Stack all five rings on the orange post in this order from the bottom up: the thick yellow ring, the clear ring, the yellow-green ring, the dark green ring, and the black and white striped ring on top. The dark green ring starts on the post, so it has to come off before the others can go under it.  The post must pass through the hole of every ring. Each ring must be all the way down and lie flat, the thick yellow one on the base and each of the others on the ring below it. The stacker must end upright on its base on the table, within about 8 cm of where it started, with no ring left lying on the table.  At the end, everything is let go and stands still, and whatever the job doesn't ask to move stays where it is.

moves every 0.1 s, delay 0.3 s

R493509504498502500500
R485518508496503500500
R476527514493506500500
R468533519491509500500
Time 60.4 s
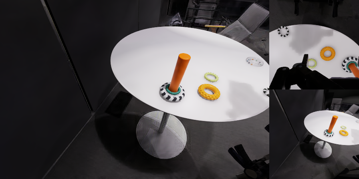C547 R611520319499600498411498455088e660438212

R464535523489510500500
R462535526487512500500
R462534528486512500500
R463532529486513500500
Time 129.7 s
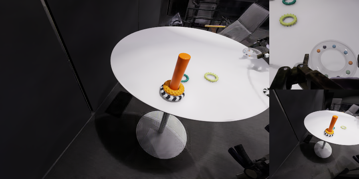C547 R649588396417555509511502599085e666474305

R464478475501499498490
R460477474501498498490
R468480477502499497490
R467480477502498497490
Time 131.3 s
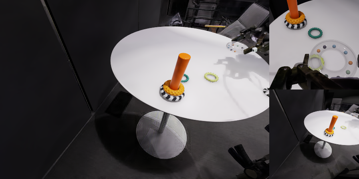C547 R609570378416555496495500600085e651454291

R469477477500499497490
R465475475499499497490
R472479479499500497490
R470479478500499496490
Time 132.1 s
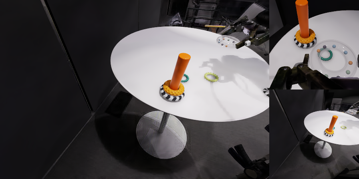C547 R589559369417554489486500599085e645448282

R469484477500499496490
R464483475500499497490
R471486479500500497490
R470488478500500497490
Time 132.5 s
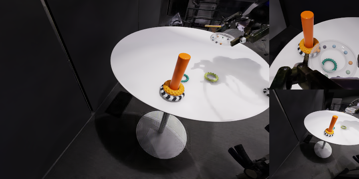C547 R579554364417555485483500598085e643445278

R468490476501500496490
R464491474501500497490
R471493478501500496490
R470496477500500496490
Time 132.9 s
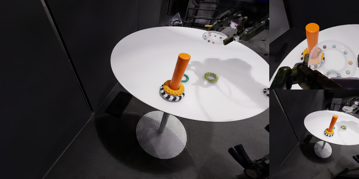C547 R568551360418554482479500598085e640444276

R469499477500500497490
R467501476
R472501479501501497490
R476504481501501496490
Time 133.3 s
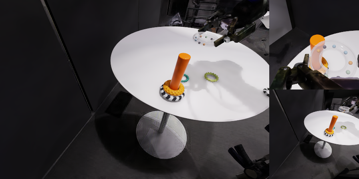C547 R557551354419555480476500597085e638444274

R481505485501501497490
R484505487500502497490
R486505489500502497490
R488506491500502497490
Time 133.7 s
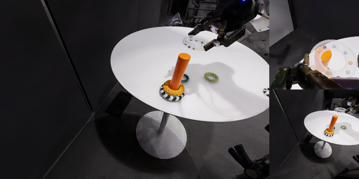C547 R548552349419555478474500597085e635444273

R490506492500502497490
R491506493500502497490
R491506494500502497490
R491505494500502497490
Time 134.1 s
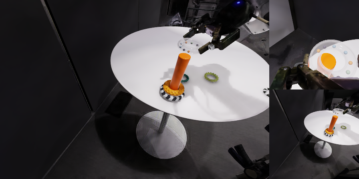C547 R544553347419555478473500596085e634444273

R491504494500502497490
R493503496501502498490
R496502497501502498490
R498502498501502498490
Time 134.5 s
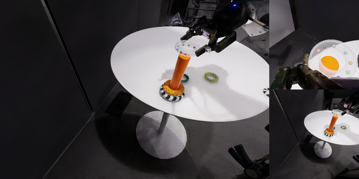C547 R542554345420555477473500596085e633444273

R499502499501502498490
R499502499501502497490
R499502499501502497490
R499501498
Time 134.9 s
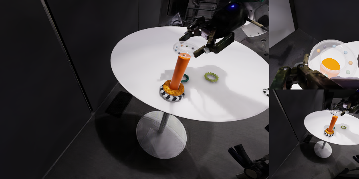C547 R541554345420555478473501596085e633444273

R500500497
R502499497
R503498498
R503497499
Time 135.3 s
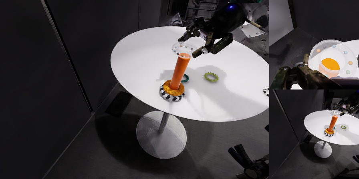C547 R540555345420557479475500597085e633444273

R503496499
R503496499
R502497499
R502499498
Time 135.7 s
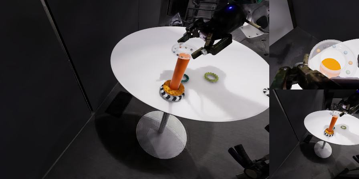C547 R540555345420557480475501597085e633444273

hold
hold
hold
hold
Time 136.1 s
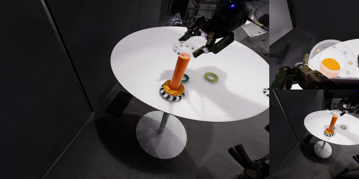C547 R541554345420557480476500597085e633444272

hold
R502501500
R505501500
R504503500
R503505500
R502508499
R500511499
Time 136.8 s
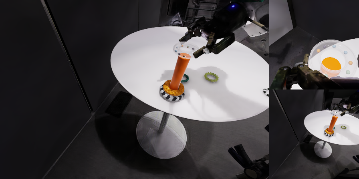C547 R542555345421558480476500597085e633444272

R500517500
R499522501
R498529503
R497534505
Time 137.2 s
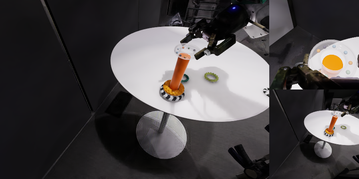C547 R543556344421558479476502597085e633444273

R496543506
R495549507502500503490
R493554508502500503490
R492555509502501503490
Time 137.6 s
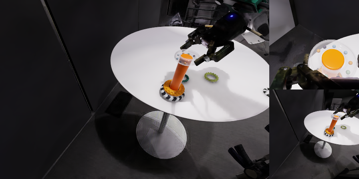C547 R544563343422559478475503597085e632446276

R491552511502501503490
R490539511502501503490
R490533512502501503490
R490529512503501503490
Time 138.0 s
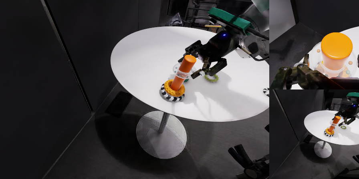C547 R545577342422559478475503597085e630451282

R491527511503501503490
R492526510503501502490
R492524510502501502490
R493521509502501502490
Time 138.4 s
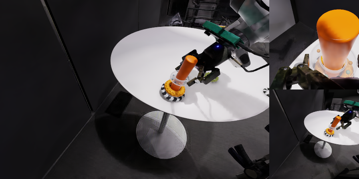C547 R544584342422558478474503597085e629455288

R493520509502501502490
R493519509503501502490
R493520509503501502490
R493519508503501502490
